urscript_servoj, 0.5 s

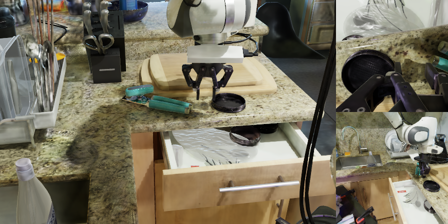R joints -10 21 -16 -118 7 142 14, 550 -268 49, 5 -5 -100, 71 70 0, 37. Camera -43 433 502, 64 -60 -49, -68 -73 0
servoj([-0.1794, 0.3739, -0.2733, -2.0519, 0.1234, 2.4759, 0.2423])
rq_move(145)

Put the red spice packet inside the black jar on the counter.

servoj([-0.1233, 0.2606, -0.2084, -2.2806, 0.1664, 2.3939, 0.2806])
rq_move(147)
